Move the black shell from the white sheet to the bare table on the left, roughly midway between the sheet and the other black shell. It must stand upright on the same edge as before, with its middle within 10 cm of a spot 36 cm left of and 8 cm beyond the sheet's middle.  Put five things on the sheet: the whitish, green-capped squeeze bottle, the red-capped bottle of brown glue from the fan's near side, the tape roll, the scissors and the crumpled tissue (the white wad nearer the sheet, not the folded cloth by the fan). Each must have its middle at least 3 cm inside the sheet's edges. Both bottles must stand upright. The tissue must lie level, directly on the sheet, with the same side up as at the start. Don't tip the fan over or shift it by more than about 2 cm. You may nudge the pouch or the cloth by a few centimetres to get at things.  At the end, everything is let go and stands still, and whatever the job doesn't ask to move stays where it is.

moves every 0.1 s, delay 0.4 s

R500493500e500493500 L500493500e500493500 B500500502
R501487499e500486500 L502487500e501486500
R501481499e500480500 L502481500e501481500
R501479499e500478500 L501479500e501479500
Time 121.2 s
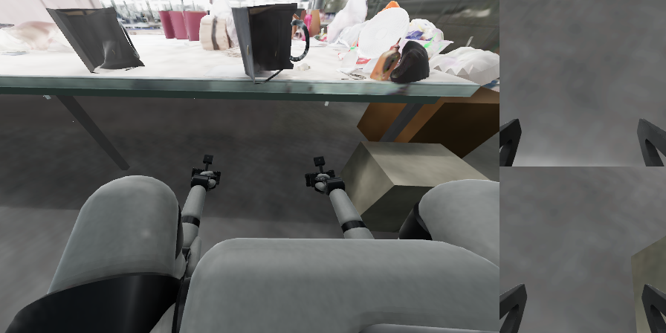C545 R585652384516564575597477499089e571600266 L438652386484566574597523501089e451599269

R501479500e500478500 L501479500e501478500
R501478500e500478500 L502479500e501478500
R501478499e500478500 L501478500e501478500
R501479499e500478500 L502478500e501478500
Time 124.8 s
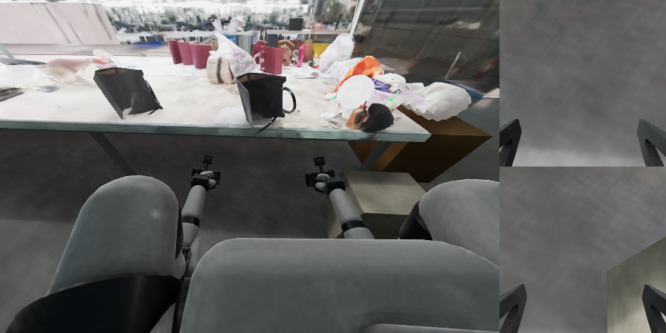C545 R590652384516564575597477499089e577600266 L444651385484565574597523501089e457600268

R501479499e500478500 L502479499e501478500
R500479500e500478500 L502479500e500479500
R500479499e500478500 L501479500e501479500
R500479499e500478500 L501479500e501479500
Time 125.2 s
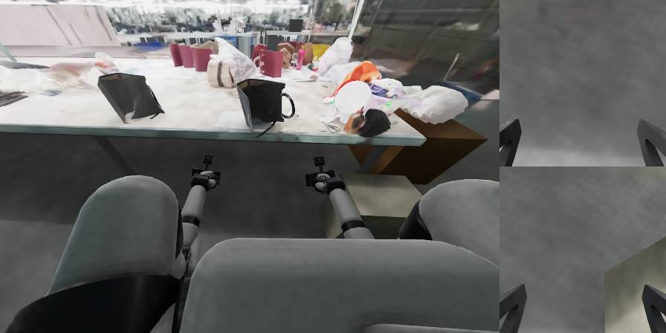C546 R590654384517564575597477498089e576603266 L443654387485565574597523500089e455602269

R501479499e500478500 L502479500e501478500
R501478500e500478500 L501479500e500478500
R500478500e500478500 L501478500e500478500
R500485499e500484500 L502484500e501484500
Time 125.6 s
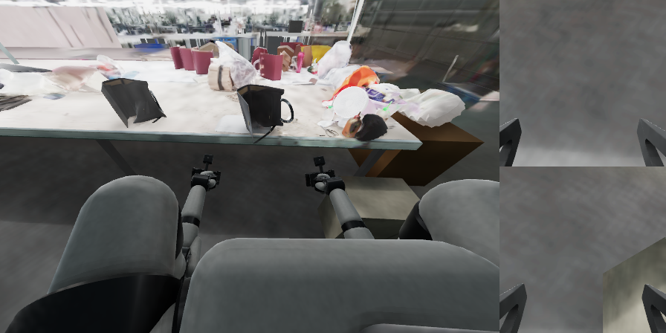C546 R590653384516564575597477499089e576602266 L443653386484565574597523501089e456602269

R501491500e500491500 L502492500e501491500
R501497499e500496500 L501497499e501496500
Re499498500 Le501498500
Re499498500 Le501498500
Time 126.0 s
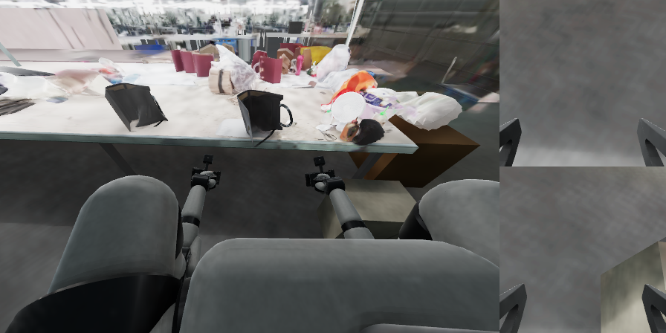C546 R591653381518564575597477496089e574603264 L444653386486565574597523498089e454602269

Re499498500 Le501498500
hold
hold
hold
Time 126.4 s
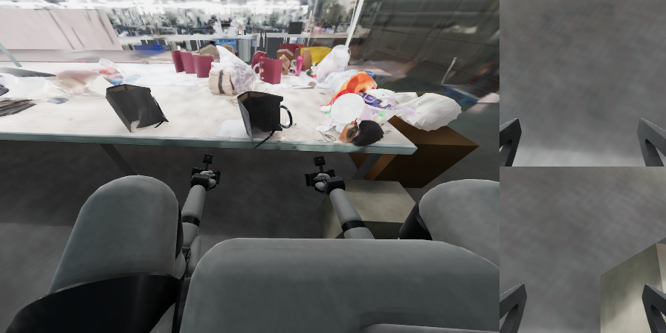C546 R591654381518564575597477496089e574603263 L444654387486565575597523498089e454603269

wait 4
R503489496500497501500 L498496496503502498460
R505480492501495503500 L494492493506504497460
R514463485502491505500 L485486484511508494471
R518454478501487507500 L482482477515511491491
R522445474501485507500 L477480469517513489500
R519444472501484508500 L479480465518514487500
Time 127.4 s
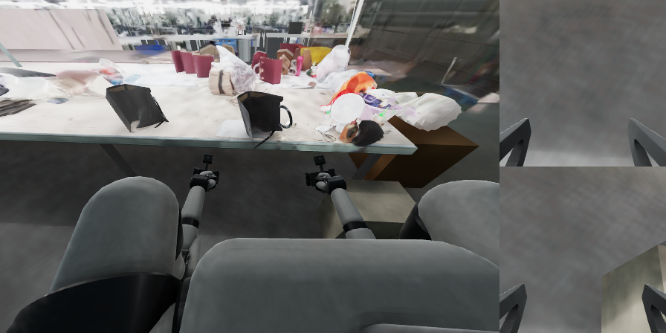C546 R590649380514563576598479500089e578603260 L444652385490563577598520497054e452604264

R517444471500484508500 L478477464518513486500
R516445471499484507500 L479476466518512484500
R515443471499484506500 L479469464517512483500
R514443471498484505500 L477466461514511483500
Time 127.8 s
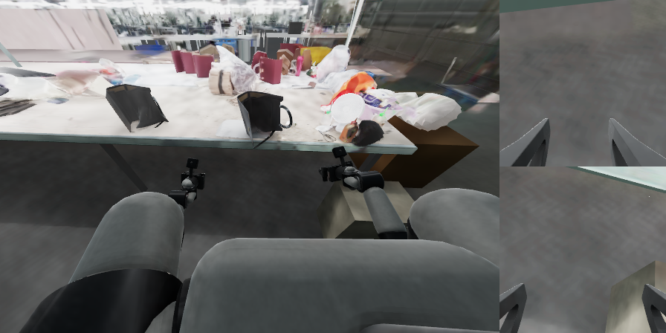C546 R598627371490561579598490519089e591599249 L435642376514541590598504483045e446605248

R513444469498484503500 L482457461508510487500
R513444469498485501500 L488451463503510490500
R511448470498486500500 L499443469496511497500
R511450471498487499500 L503443473490510502500
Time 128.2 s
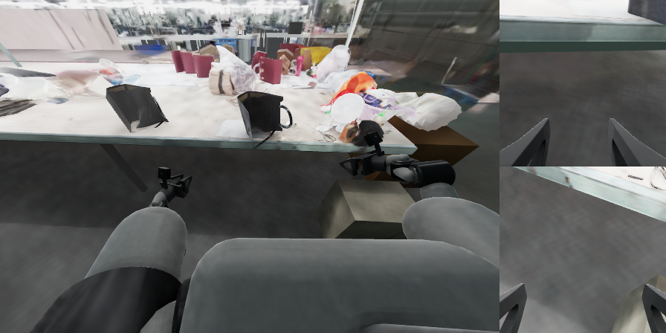C546 R605602359467559574591500541089e602590241 L426628361537511592592486465045e443604235

R511461476499490499500 L512441478485510509500
R507469482499492499500 L516443481481509513500
R503482488499494500500 L520443485480509516500
R503488493500496500500 L518443487480508517500
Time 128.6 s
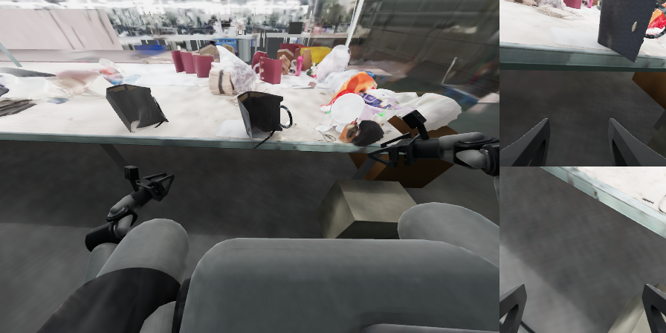C546 R610579346453560565581500558089e610581237 L421606348549513586586477455045e437599226

R502494496 L517447491483507515500
R501497499e504491495 L515453493485506514500
Re504491495 L511466495489504510500
R503499501 L508473497493503508500
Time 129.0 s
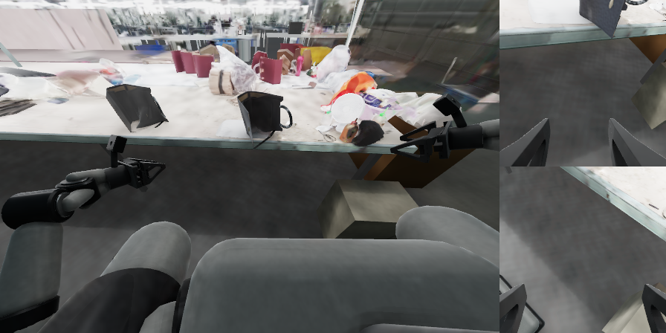C546 R612570340449562560576500565089e612575236 L427584339551547572586480452045e425587228

R502499501 L505483497496502504500e486473505
R502497501 L503487498497502503500e490476501
R502497501 L498495501498500502500
R501498501 L498498501
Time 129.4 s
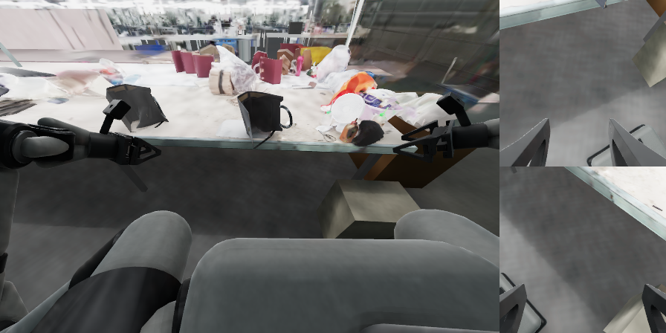C546 R612570339448562559575501566089e613574235 L431570336546566560586486450045e413574237

L498498501
L497498501
L498498501
L498497501
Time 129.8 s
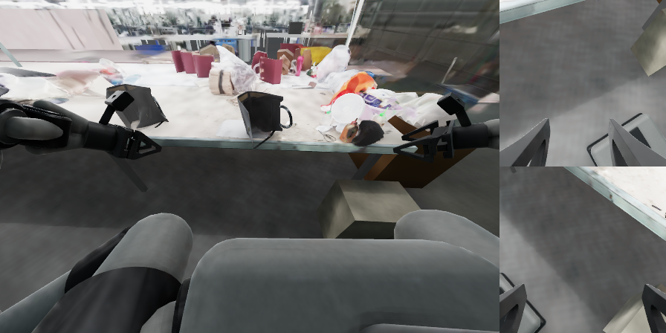C546 R613570340448561560576501565089e613574235 L433567336545569557585487448045e411568239

L498498501
L498498501
hold
hold
hold
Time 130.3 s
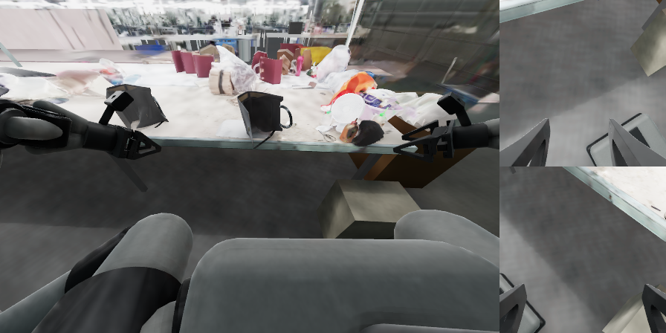C546 R612570340448561560576500565089e613573235 L433567336545569557585486449045e411568239

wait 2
B505499499
B509498498
B514497498
B517496498
B518495498
B519495497
B519495497
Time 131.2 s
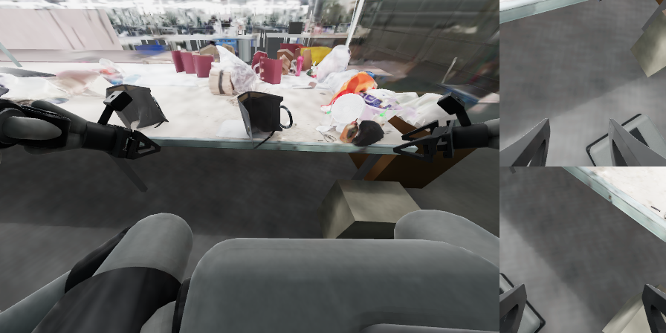C546 R613569342447561559574500567089e616573237 L433567334544569558586486451045e413567237

B519495497
B518495497
B518496498
B518496498
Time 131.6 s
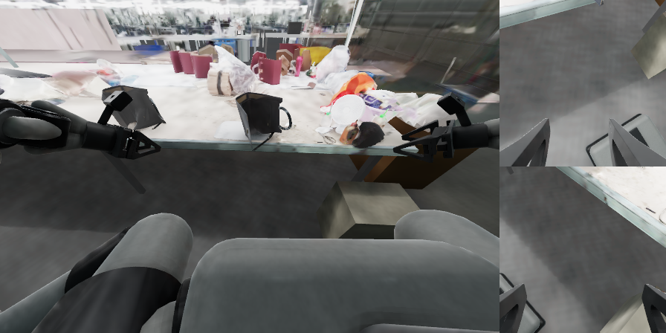C546 R612570342447561559575500566089e615573237 L433567335545569557586486450045e412568238

B518496497
B519495497
B519495497
B519495497
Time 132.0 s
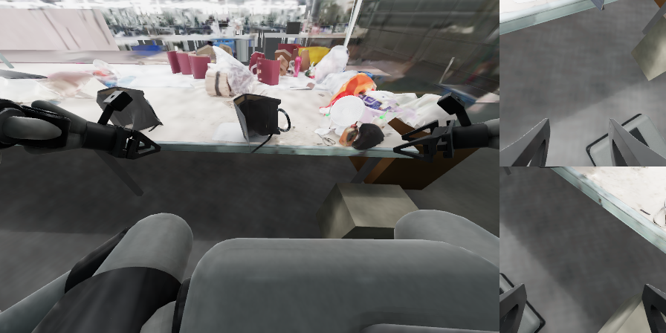C546 R614570343447561559574500567089e616573238 L434567336544569558586486451045e414568239

B518495497
B518496497
B518496497
B518496497
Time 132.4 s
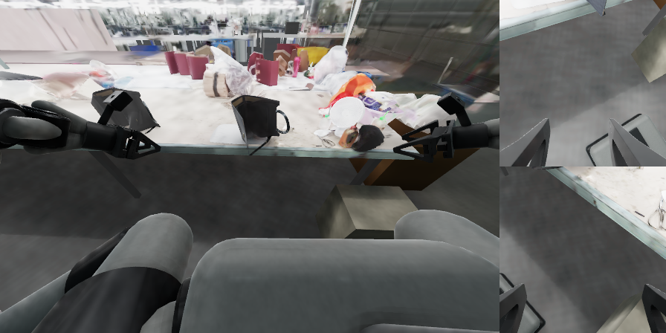C546 R610575346447561559575500566089e613579241 L431573339545569557586486450045e410573242

B518495497
B518495498
B519495498
B519495497
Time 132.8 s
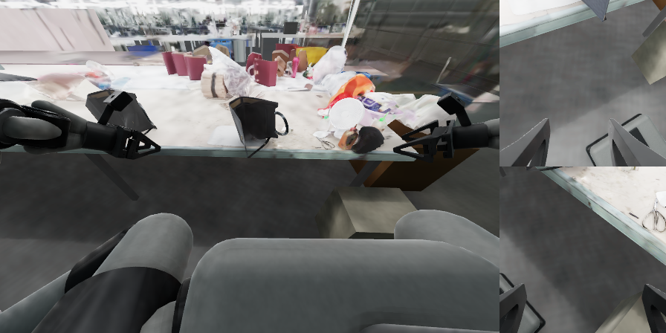C545 R608570340448561559576500566089e609574235 L428568336545569557585486449045e407568239

B519496497
B519496497
B518496497
B518495497
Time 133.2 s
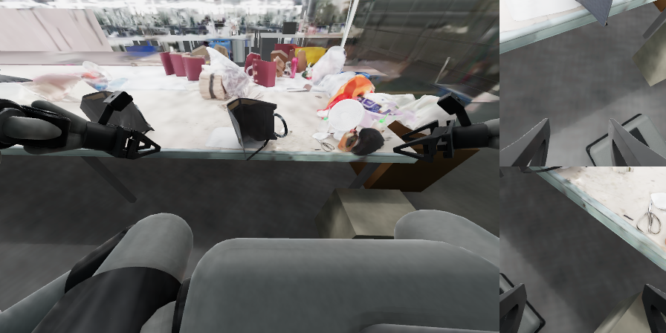C546 R613568343447561559575500566089e615572238 L433566337545569557586486450045e412566239

B518495497
B518495497
B518495497
B518496498
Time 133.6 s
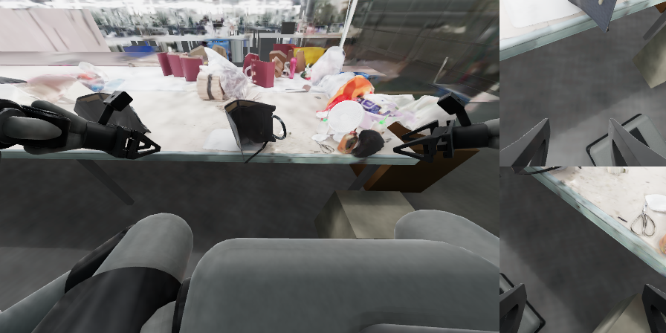C546 R613570342447561559575500566089e615574237 L433568336545569557586486450045e413568238

B519496498
B519496497
B519495497
B518495497
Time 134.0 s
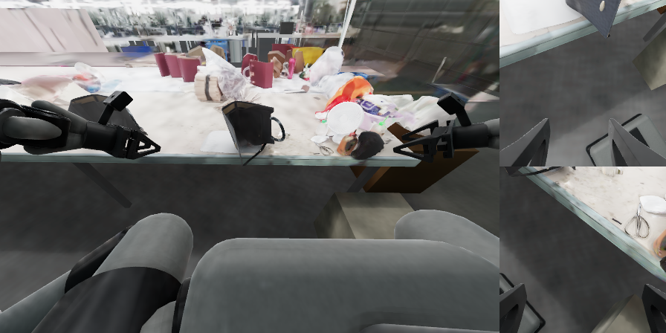C545 R613568346447561558574500567089e616571241 L433565338544569558586486451045e413566240

B518495497
B518495497
B518496497
B519496498
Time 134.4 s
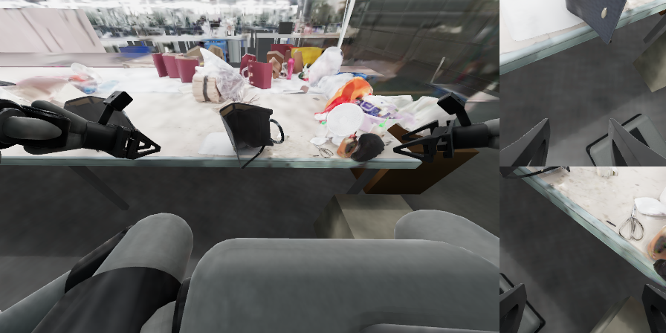C545 R614571344447561559575500567089e616574239 L434568337544569557586486450045e414569240

B519496498
B519495497
B518495497
B518495497
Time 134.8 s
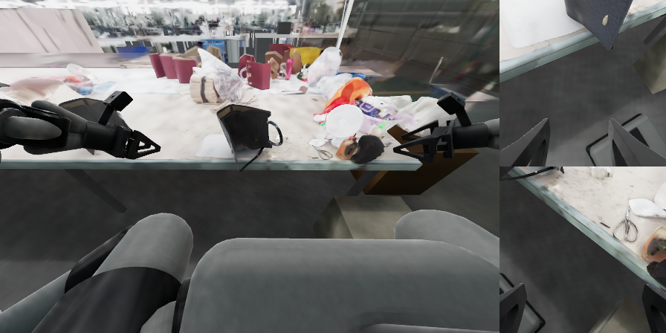C546 R612569342447561558574500567089e616572238 L433566334544569558586486451045e413567237

B518495497
B518496497
B519496497
B519496497
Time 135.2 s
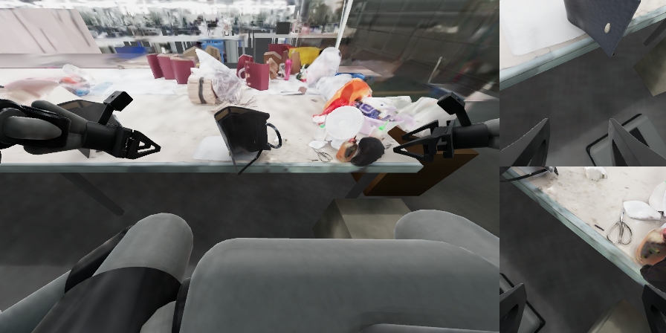C546 R615570344446561558573500568089e620574239 L435568333543569558587486452045e417568235

B519495498
B518495498
B518495497
B518495497
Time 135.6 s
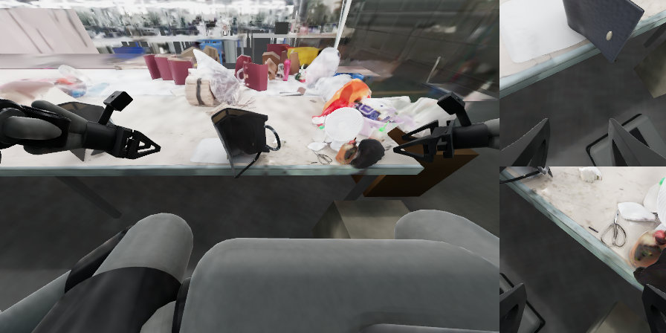C546 R612569345447561559575500566089e614573240 L432567339545569557586486450045e411567241

B518496497
B519496497
B519496497
B519495497
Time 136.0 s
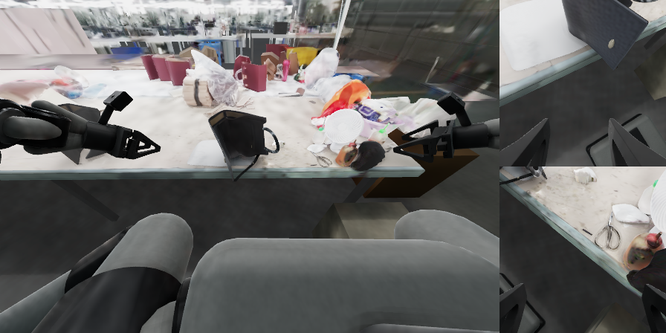C546 R615569345447561559574500567089e618573240 L436567337544569558586486451045e416567240

B519495497
B518495497
B518495498
B518496498
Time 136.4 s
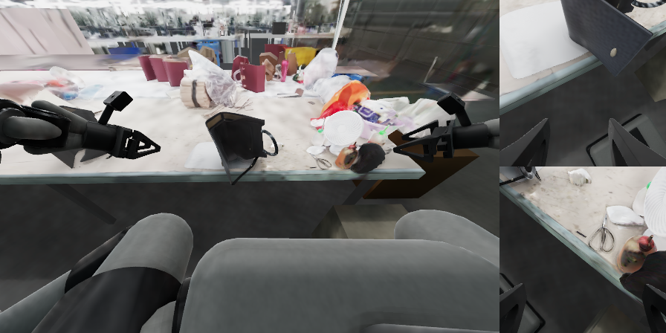C545 R612571348447561558574500567089e615574243 L432568340544569558586486451045e413569242

B518496497
B518496497
B519495497
B519495497
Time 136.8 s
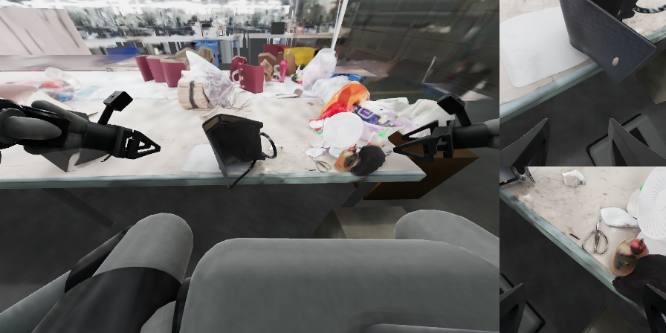C545 R613569345447561559575500567089e615573240 L433567338544569557586486450045e413567240

B519495497
B519495497
B518496497
B518496498
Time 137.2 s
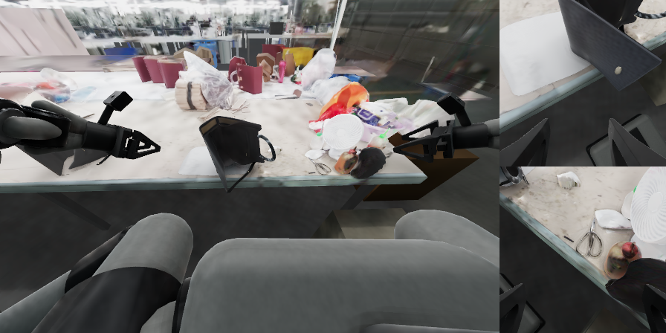C545 R614567341448561559575500566089e616571236 L435565335545569557585486450045e413565238

B518496498
B518495497
B518495497
B519495497
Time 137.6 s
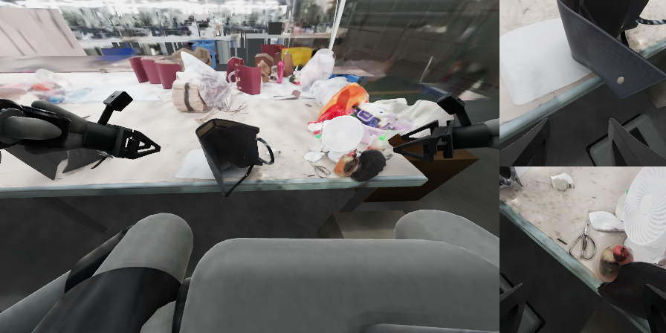C545 R611566346447561558574500567089e614569241 L431563338544569558586486451045e412564240

B519496497
B519496497
B519496497
B518495498
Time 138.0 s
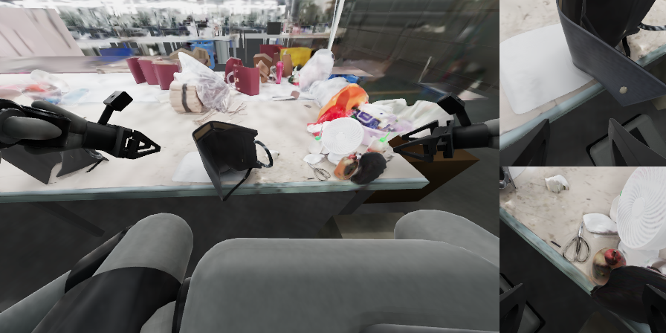C546 R610568346447561559575500566089e612571241 L430565339545569557586486450045e410566242

B518495497
B518495497
B518496497
B519496497
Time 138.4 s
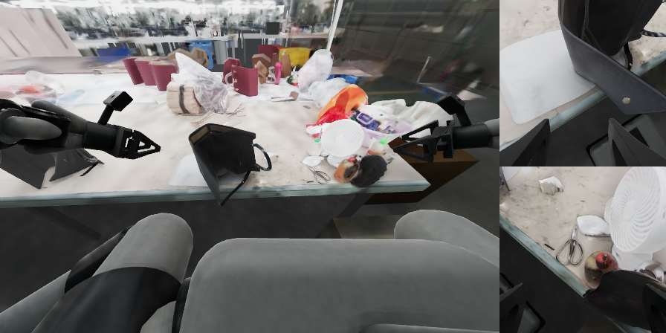C545 R611565346447561558574500567089e614568241 L431562338544569558586486451045e411563241

B519496498
B519495498
B519495497
B518495497
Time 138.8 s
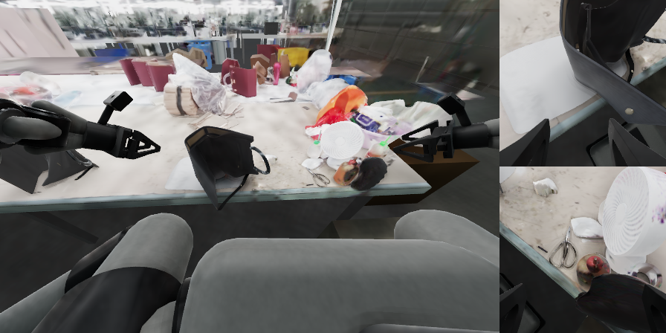C545 R611570346448561559575500566089e613574241 L431568340545569557585486450045e411568243

B518496497
B518496497
B518496497
B518495497
